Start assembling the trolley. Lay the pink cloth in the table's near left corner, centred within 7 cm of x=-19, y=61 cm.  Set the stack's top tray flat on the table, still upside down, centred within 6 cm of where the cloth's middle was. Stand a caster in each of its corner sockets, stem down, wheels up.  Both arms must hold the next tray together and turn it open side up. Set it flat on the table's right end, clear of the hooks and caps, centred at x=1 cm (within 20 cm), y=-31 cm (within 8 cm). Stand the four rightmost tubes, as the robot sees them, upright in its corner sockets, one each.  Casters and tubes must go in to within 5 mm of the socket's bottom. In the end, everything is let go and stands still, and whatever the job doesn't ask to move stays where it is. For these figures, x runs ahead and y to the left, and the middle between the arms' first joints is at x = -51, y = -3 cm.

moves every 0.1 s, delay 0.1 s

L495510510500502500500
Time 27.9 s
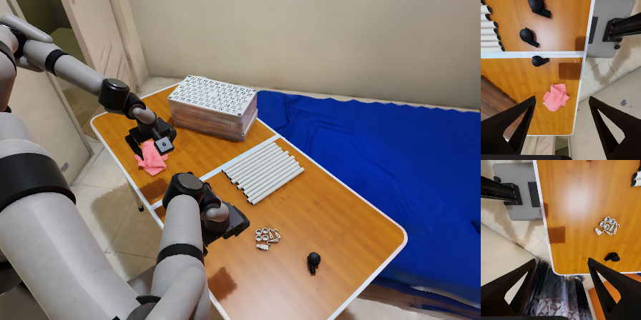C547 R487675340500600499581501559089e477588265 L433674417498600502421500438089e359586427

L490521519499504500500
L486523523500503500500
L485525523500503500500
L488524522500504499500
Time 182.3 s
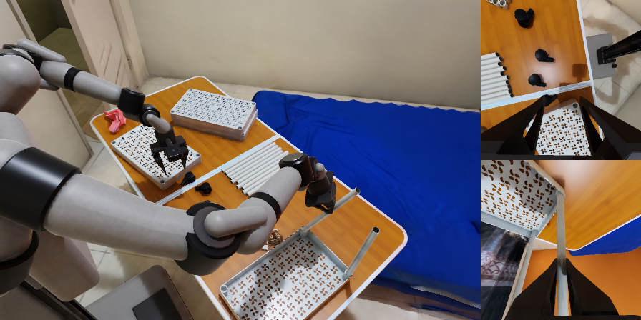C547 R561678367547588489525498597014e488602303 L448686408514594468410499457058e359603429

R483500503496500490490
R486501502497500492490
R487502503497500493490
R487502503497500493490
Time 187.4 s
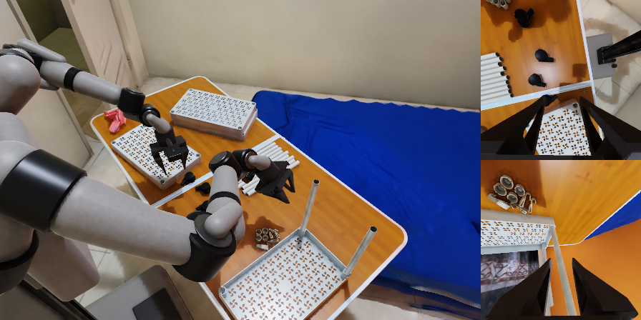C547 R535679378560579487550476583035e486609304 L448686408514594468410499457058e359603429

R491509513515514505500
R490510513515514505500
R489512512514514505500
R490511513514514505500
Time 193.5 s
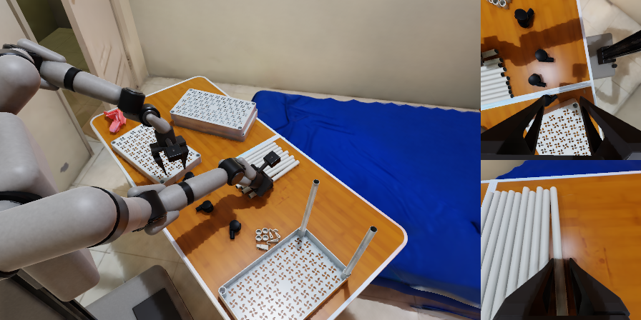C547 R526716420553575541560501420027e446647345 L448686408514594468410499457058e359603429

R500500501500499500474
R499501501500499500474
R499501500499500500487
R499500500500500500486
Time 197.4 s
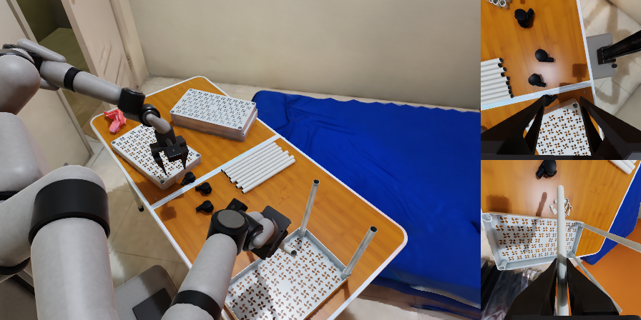C547 R521671338530592525558461572015e472587253 L448686408514594468410499457058e359603429

R509493462489484494490
R509494462489485495490
R508494463489485495490
R509495464490484495490
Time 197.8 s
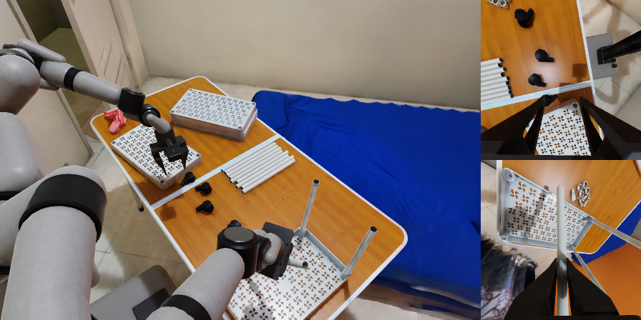C547 R523668324531593519536470588015e466573253 L448686408514594468410499457058e359603429

R509497464490484495490e487487497
R509499463490484494490e488492496
R510497469491484494490
R511494476492484494490
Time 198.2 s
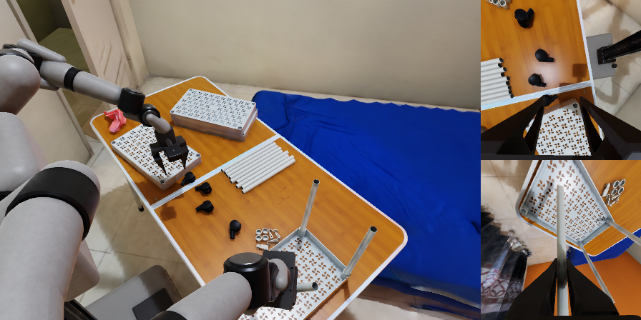C547 R526668309534593513508483598015e462567252 L448686408514594468410499457058e359603429

R510498473492488496490
R507500477494490497490
R503501487497495499490
R503501489497496499490
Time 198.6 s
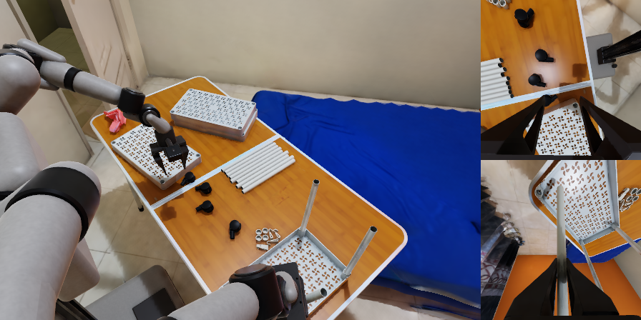C547 R529667301537592510495491599015e460565253 L448686408514594468410499457058e359603429

R504501490497495499490
R504501488497495498490
R503500490498496498490
R502500492498497499490
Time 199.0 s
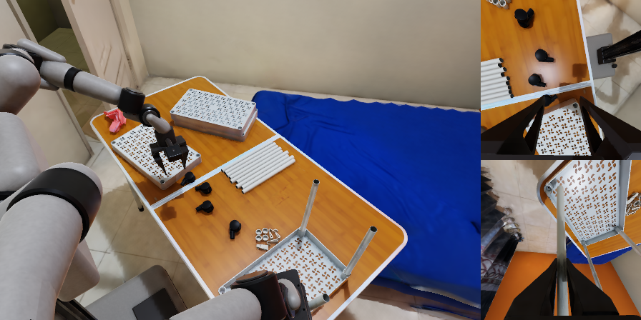C547 R530668298538592509488496599015e460564253 L448686408514594468410499457058e359603429

R502501493498497500490
R502501493499497500490
R503500494499497499490
R502500493498498499490
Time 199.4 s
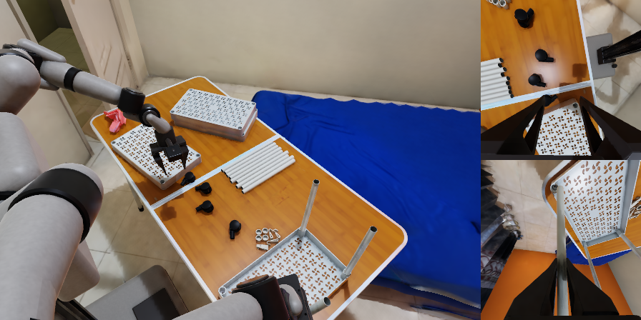C547 R531668296539592508484498599015e460564253 L448686408514594468410499457058e359603429

R501500495
R501499497
R501499498
R501499498
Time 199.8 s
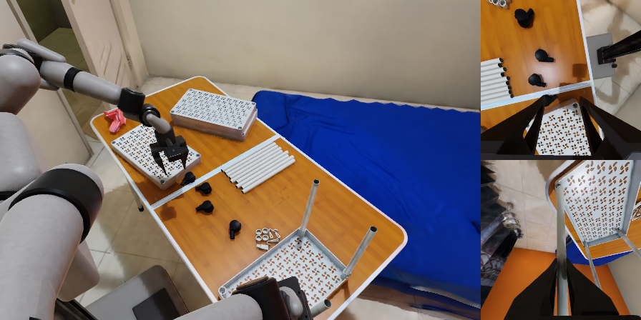C547 R531668294539592508482499598015e460564253 L448686408514594468410499457058e359603429

hold
hold
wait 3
R500503500
R500505499
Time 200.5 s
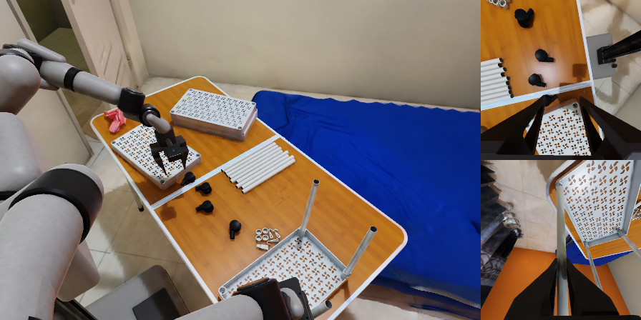C547 R531668294539592507482500598015e460564253 L448686408514594468410499457058e359603429

R499506499
R498506500
R499505501
R499504501
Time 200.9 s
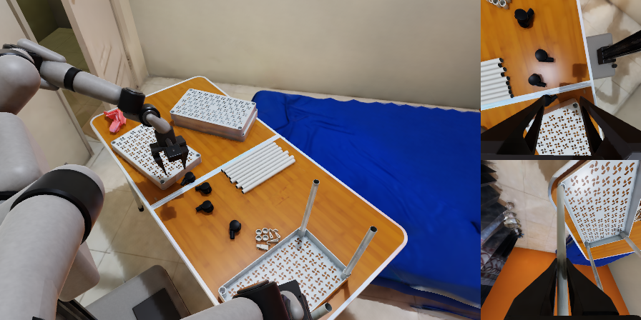C547 R531669293539592507482500598015e461564253 L448686408514594468410499457058e359603429

R498503501
R499502501
R498502502
R499502502
R499502502
hold
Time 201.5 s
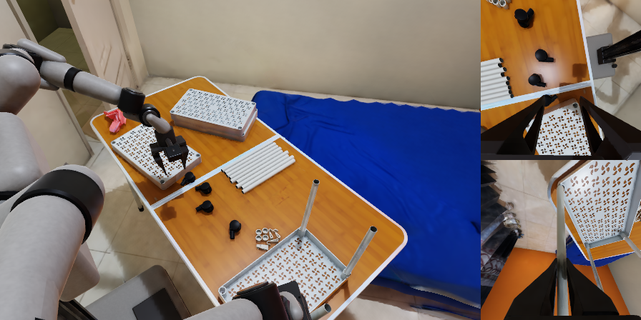C547 R531670293539592507482500598015e461564253 L448686408514594468410499457058e359603429

hold
hold
R500503501
R500506502
R499507501
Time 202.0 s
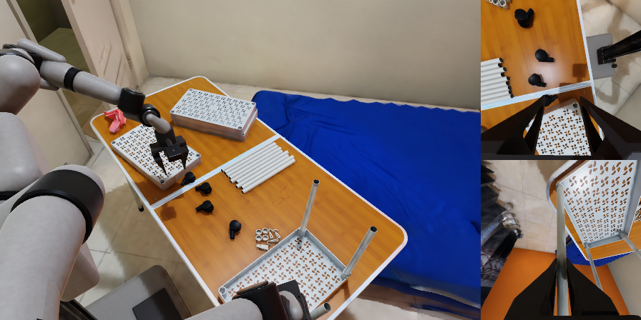C547 R531671294539592508482499598015e461565253 L448686408514594468410499457058e359603429

R500505499
R500504498
R500505498
R501505498
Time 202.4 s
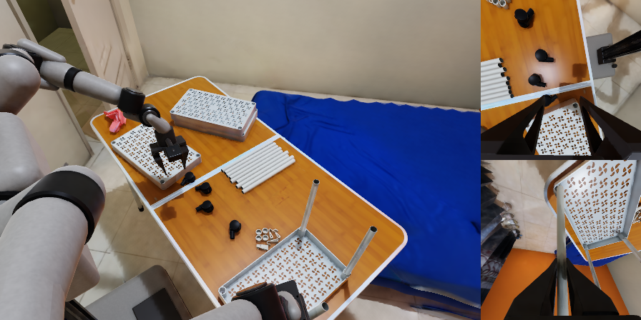C547 R530673294539592509482499598015e462566253 L448686408514594468410499457058e359603429

R502504498
R495501497500500496490
R488498495501500491490
R484497495501500491490
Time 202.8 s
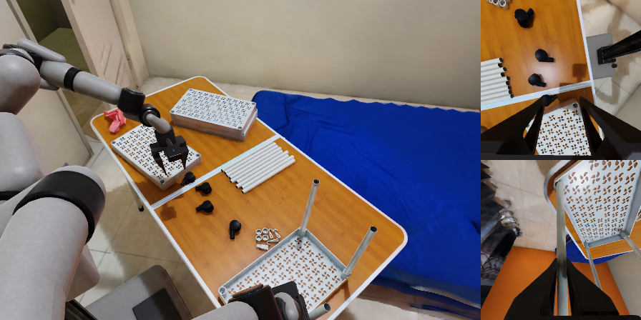C547 R531673294544589509482499598015e461566253 L448686408514594468410499457058e359603429

R486498496501499494490
R489497498501499494490
R487498498501500494490
R486498498501500493490e488498495
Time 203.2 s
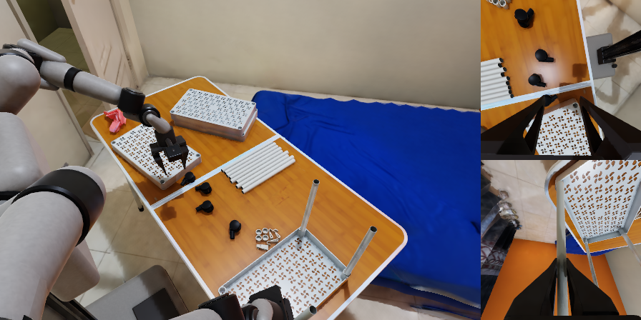C547 R526672293554584510482499598015e457561253 L448686408514594468410499457058e359603429

R485499497501500493490e488500494
R487500498501500493490
R488500498501500492490
R486502497501500493490
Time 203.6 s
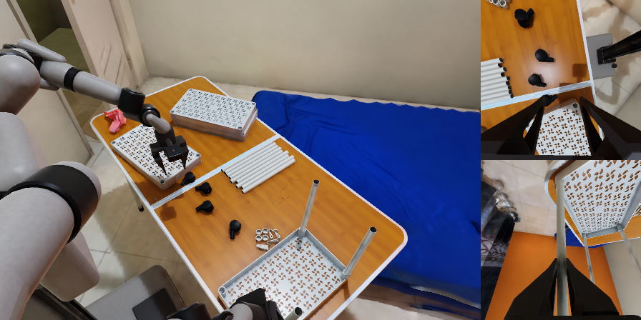C547 R521670292563576513481499598015e453561252 L448686408514594468410499457058e359603429

R487504497500500495490
R489505498500501497490e495506494
R492505498e494507493
R494505499500500499490
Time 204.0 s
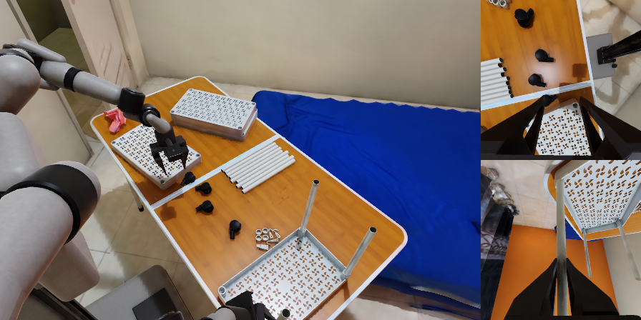C547 R518670291570570514481499598015e452561252 L448686408514594468410499457058e359603429

R493505499500500499490
R491506499500500499490
R491506498500500499490
R491507498500501499490
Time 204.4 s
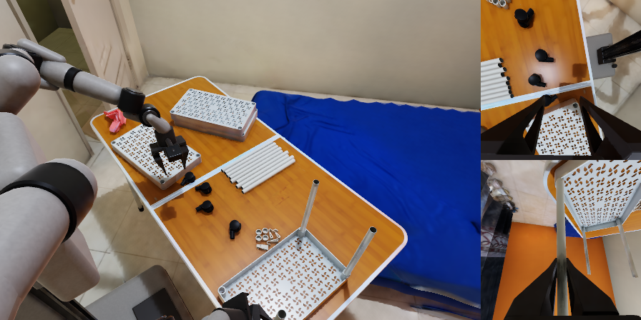C547 R517670291573567515481499598015e451562251 L448686408514594468410499457058e359603429

R492507498e497506495
R494507499e497506496
R495507500
R495507500
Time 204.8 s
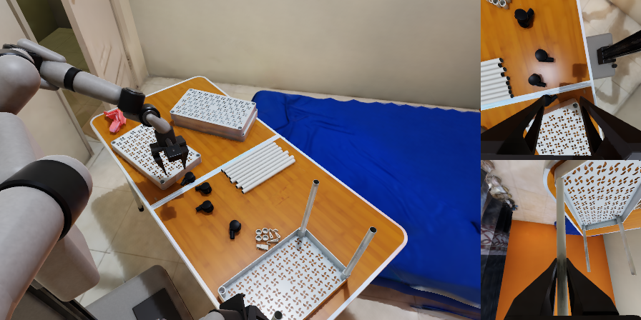C547 R516669291575565515482499598015e450563250 L448686408514594468410499457058e359603429

R495507500
R495507500
R495507500
R495507500
R495507500
R495507500
R495507500
R495507500
R495507500
R495500500
R495494500
R501492500498500506490
R509490499498500509490
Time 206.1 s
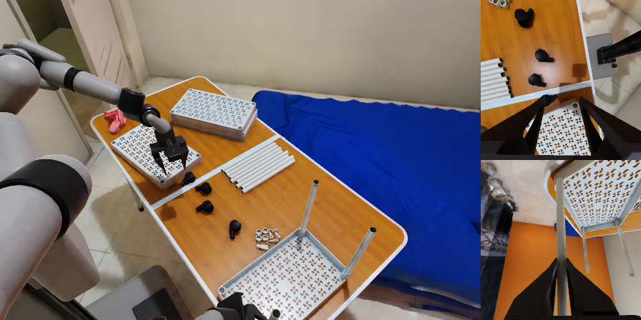C547 R515669291572568514481500598015e449562250 L448686408514594468410499457058e359603429

R518493502498500512490e495499496
R521498504497501514490e503506495
R517498505499500508490
R515497508500499507490
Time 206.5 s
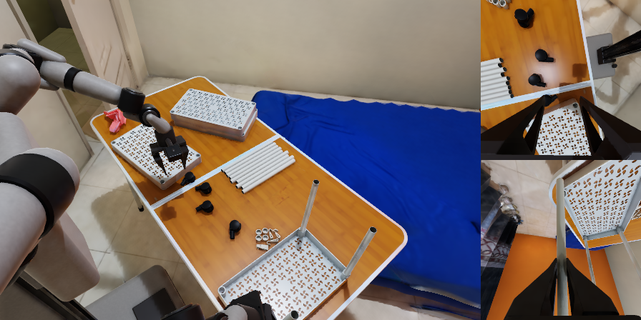C547 R520668291560580511481500598015e448562249 L448686408514594468410499457058e359603429

R511504502498501511490
R516501503498500509490
R507501504499500506490
R505502501499501505490
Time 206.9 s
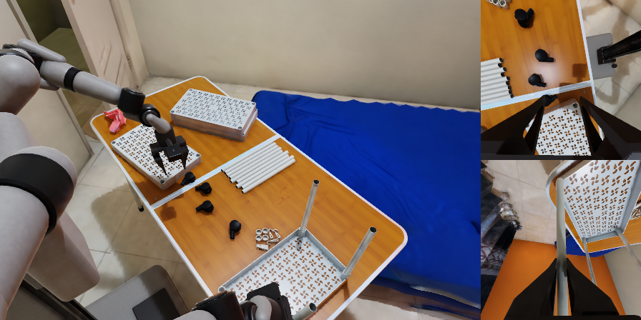C547 R525669293550586510481500598015e452564249 L448686408514594468410499457058e359603429

R506502500499501505490
R510499501499501504490
R506500501499501505490
R506501501499500505490
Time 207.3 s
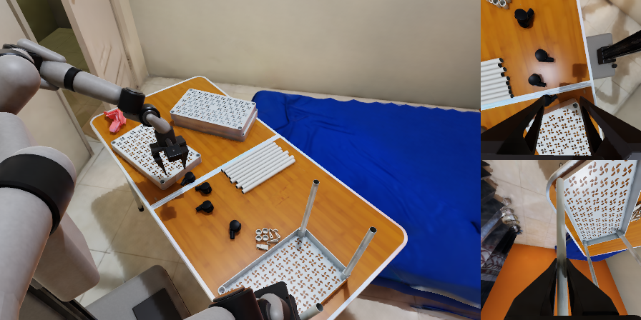C547 R527669293544589509481499598015e455566250 L448686408514594468410499457058e359603429

R506500500499500504490
R506500500499501504490
R504501501499501503490
R503500501
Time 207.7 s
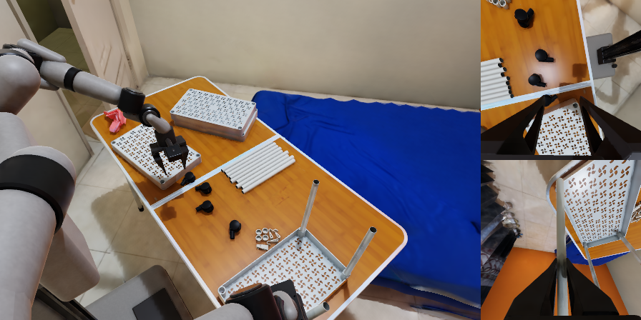C547 R529669293540591508481499598015e457567250 L448686408514594468410499457058e359603429

hold
hold
hold
hold
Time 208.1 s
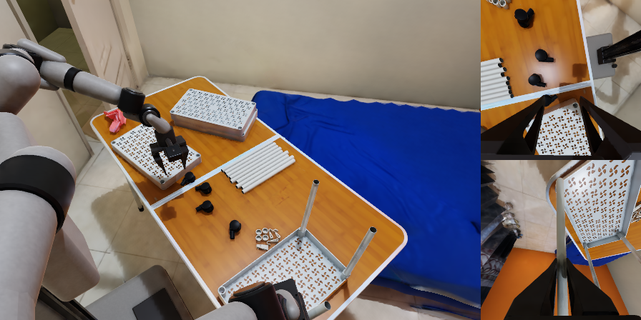C547 R530669294539592508481499598015e458568250 L448686408514594468410499457058e359603429

hold
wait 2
R501502500501500495490
R502504500502500490490
R498505500501499492490
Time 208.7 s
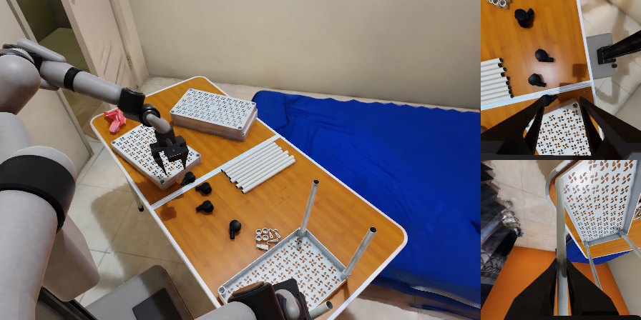C547 R531670294543590508482500598015e458568250 L448686408514594468410499457058e359603429

R497503500501499497490
R500498501
R500498501
R499498502
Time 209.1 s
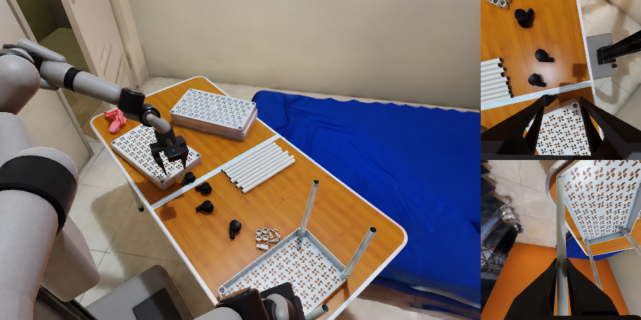C547 R530671293547588508483500599015e457568250 L448686408514594468410499457058e359603429

R499499502
hold
hold
hold
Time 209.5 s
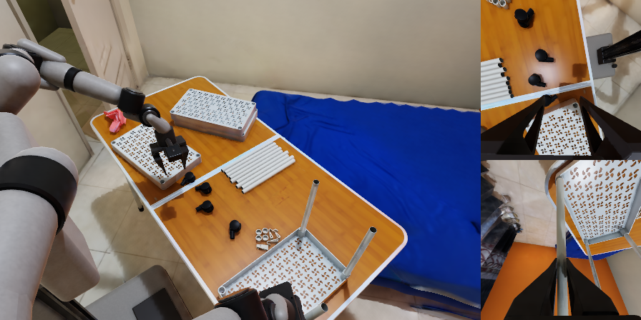C547 R530671293547588509482500598015e457568250 L448686408514594468410499457058e359603429

hold
R501502501
R503504502
R503505502
R502505501
R501505500
R501505499
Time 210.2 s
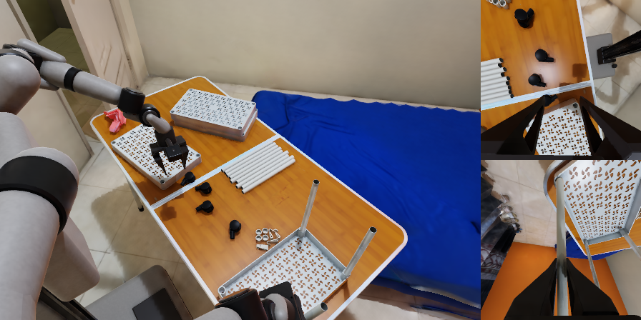C547 R530672294547588509482499598015e457568250 L448686408514594468410499457058e359603429

R501505500
R502505500
R496501499501500496490
R490497498502500491490
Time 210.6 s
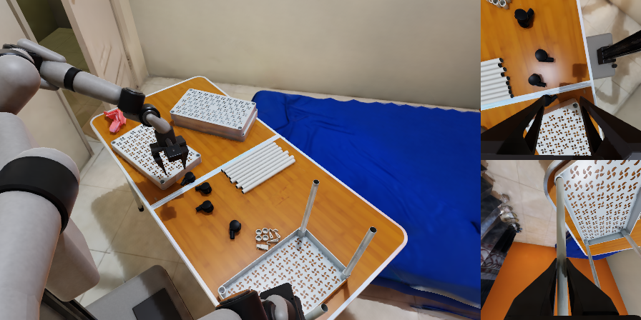C547 R531673294549587509482500598015e458568250 L448686408514594468410499457058e359603429

R485496498502500491490
R489497496501500492490
R491498497501500493490
R490498497501500493490
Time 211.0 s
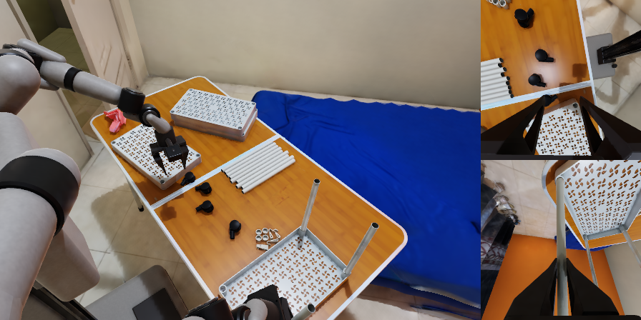C547 R526672294559580512481499598015e454566249 L448686408514594468410499457058e359603429

R489498497501500493490
R488499496501501493490
R488499496501501492490
R488500496501501492490
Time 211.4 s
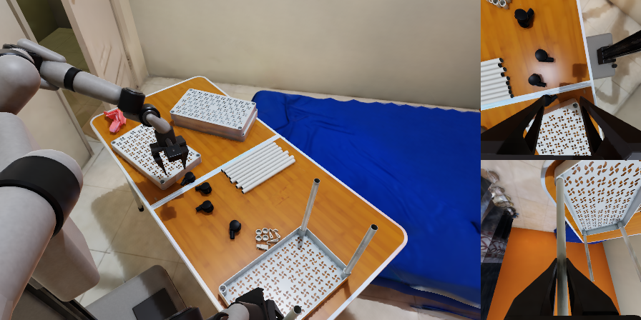C547 R522671293568572514481499598015e451565249 L448686408514594468410499457058e359603429

R489501496500501493490
R491501496500501494490
R493502496500501495490
R496502497e496505497
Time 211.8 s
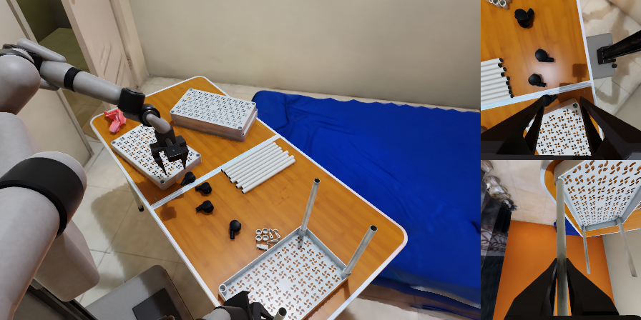C547 R518670292575565515481499598015e451565249 L448686408514594468410499457058e359603429

R497502497500500498490e496505496
R499500499500500497490
R500498501500500496490
R496501499500500496490
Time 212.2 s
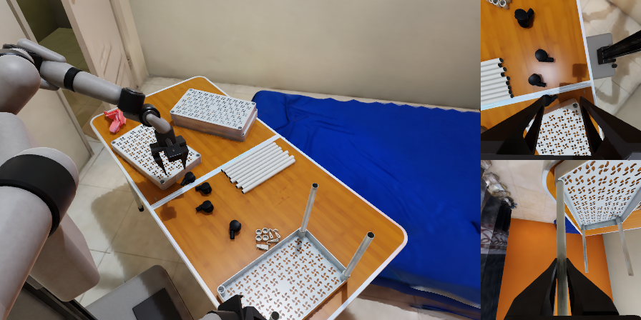C547 R515671291577562515481499598015e450567248 L448686408514594468410499457058e359603429

R497502499500500496490
R498503498
R500502498
R501502498
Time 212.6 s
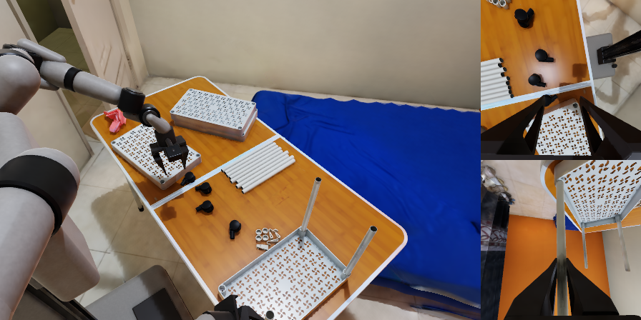C547 R514671291579559516480499598015e450567248 L448686408514594468410499457058e359603429

R501502498
R501502498
hold
hold
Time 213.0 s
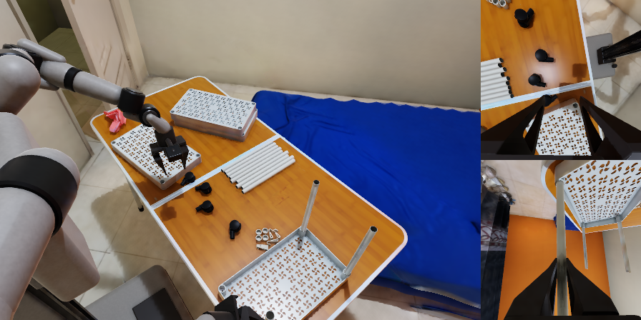C547 R514671291579559516481500598015e450568248 L448686408514594468410499457058e359603429

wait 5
R500502500
R500504500
R500505500
R500504501
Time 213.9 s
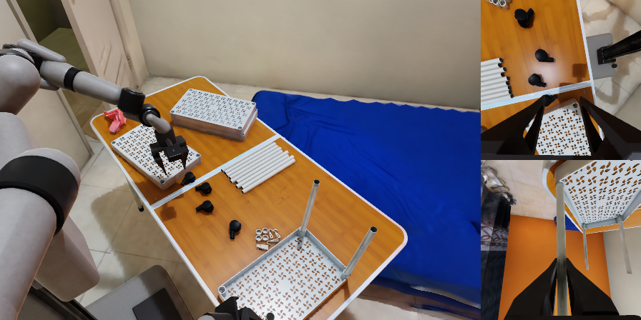C547 R515672291579559515481500598015e451568248 L448686408514594468410499457058e359603429

R500504501
R500505501
R500503501
hold
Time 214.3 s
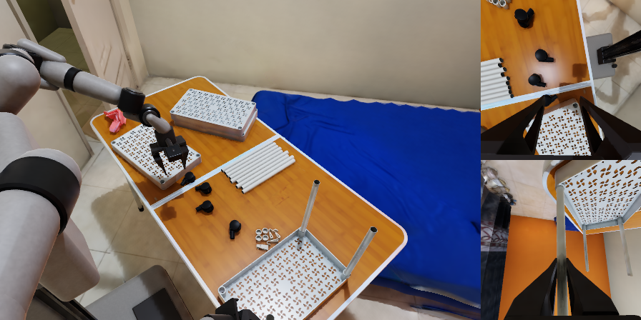C547 R515674291579559515481500598015e452570248 L448686408514594468410499457058e359603429

R500500501500500500522
R500499501500500500522
R500499501501500500520
hold
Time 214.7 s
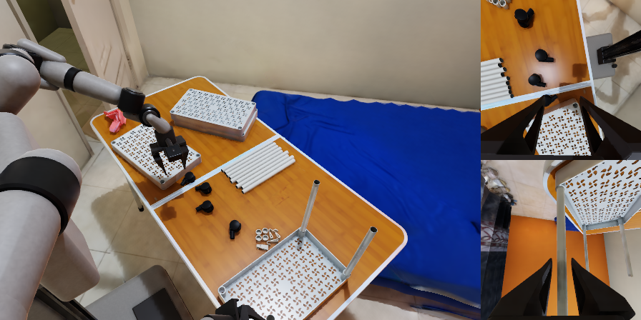C547 R515674290579559515481500598034e453570248 L448686408514594468410499457058e359603429

hold
hold
hold
hold
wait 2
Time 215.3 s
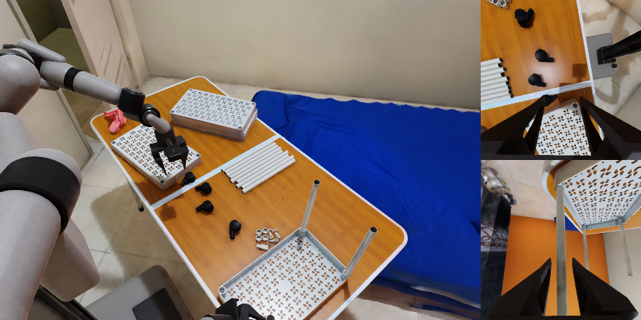C547 R515674291579559515481500598035e452570248 L448686408514594468410499457058e359603429

hold
R486494500500501503500
R473486500501502506500
R466483498501502508500
R483490509505507506500
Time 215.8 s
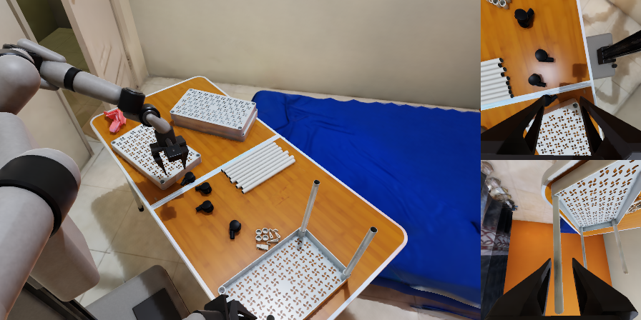C547 R507671291576563515483497598035e449566248 L448686408514594468410499457058e359603429

R494499522510512506500
R499507534513514507500
R501508536514514506500
R502509536514514506500
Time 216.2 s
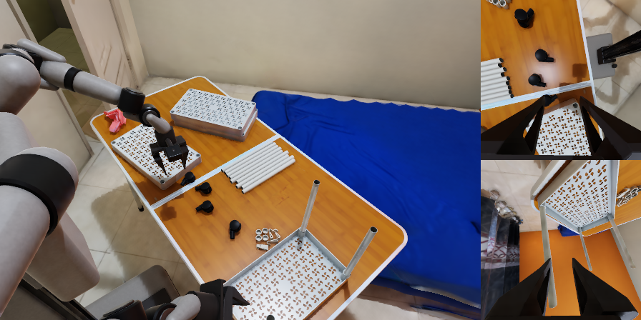C547 R505671299573568512500482598035e449567248 L448686408514594468410499457058e359603429

R499511536513513507500
R500510536513513507500
R500511536514513508500
R500511536514513508500
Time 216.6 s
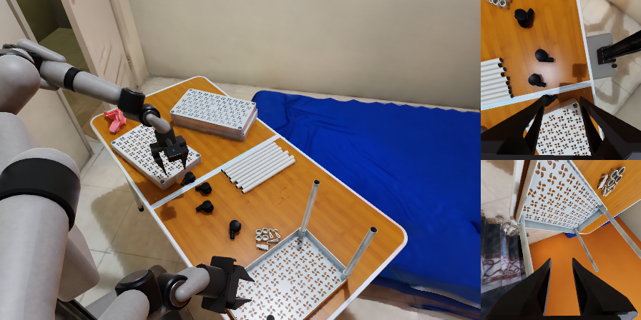C547 R506674313569571512521464591035e459577250 L448686408514594468410499457058e359603429

R499511536514513507500e528527520
R497511537513513507500e527527523
R503506541514512505500
R506502544516512504500
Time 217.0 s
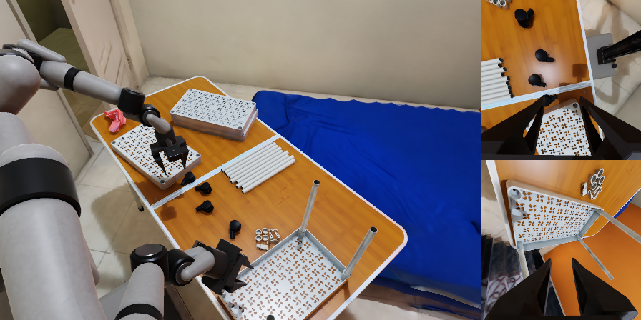C547 R508677328565575512544449574035e470591257 L448686408514594468410499457058e359603429

R496512536514513508500
R493516534513513509496
R497511538514512507500
R496511537514512507500e508540519
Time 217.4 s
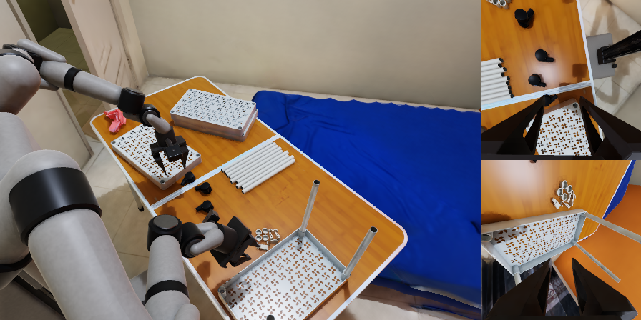C547 R509681341562577515561441553032e476606264 L448686408514594468410499457058e359603429

R495513535514513508500e505542520
R499511535514513507500
R499511535514513507500
R496514534514514508500
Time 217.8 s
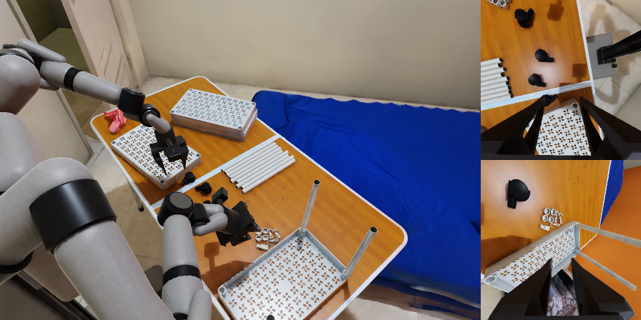C547 R510683353559579519573439531032e477620271 L448686408514594468410499457058e359603429

R496514535514514508500
R497513535514513508500
R497512535514513508500
R497511535514514508500
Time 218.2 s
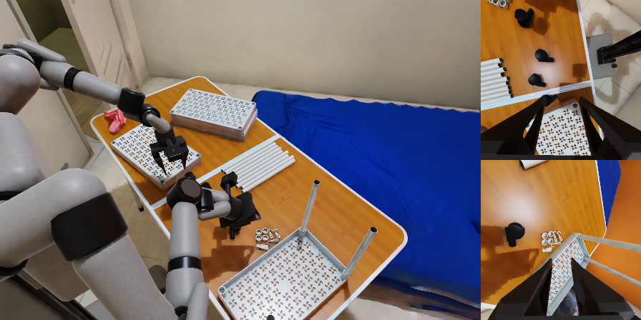C547 R511687366556580523582442504032e472639281 L448686408514594468410499457058e359603429

R497511536514514508500
R498511536515514507500
R499509536515514507500
R499509536515514507500e469525540
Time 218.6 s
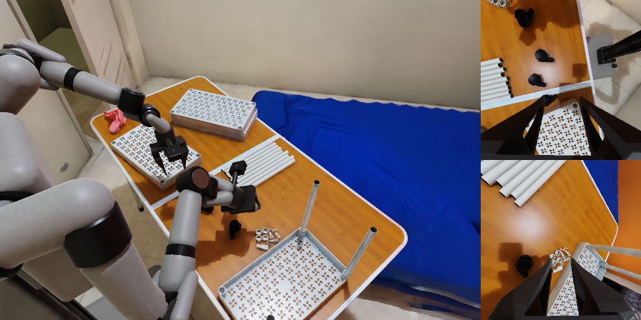C547 R511692379553581527585452476032e461654294 L448686408514594468410499457058e359603429

R501507537515514506500
R500508537515513507500
R498509537515513507500
R501508536514514506500
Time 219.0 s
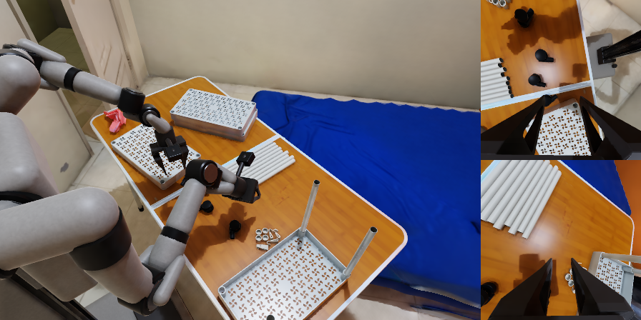C547 R512695395551579534581469450032e448662312 L448686408514594468410499457058e359603429

R501507536514515507500
R501505533513514506495
R501504528512511505495
R501504522509509504500
